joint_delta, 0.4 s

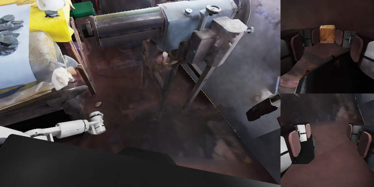R joints 2 33 27 -104 98 117 49, 363 -447 -102, 0 0 -100, -5 -100 0, 101. L joints -97 -84 141 -48 7 57 51, 407 489 -787, 10 29 -95, -95 30 0, 39. Torso joints 15. Base. Head 10 56. Camera 63 11 403, 55 10 -83, 17 -99 0

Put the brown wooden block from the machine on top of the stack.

L514517497427487546513499 B500500500 E500500
